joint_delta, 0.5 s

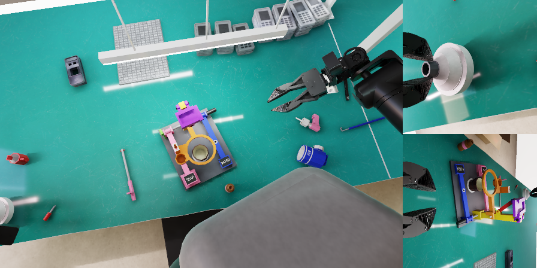R joints -35 -59 45 -75 -32 -14 81, 414 -246 151, -9 82 -56, 99 11 0, 27. L joints 40 58 42 -84 -70 -35 -49, 268 749 87, 22 45 -87, -90 44 0, 26. Camera 168 51 861, 27 -6 -96, -21 -98 0

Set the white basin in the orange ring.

R500500500500500500500499 L500500503496500500501474
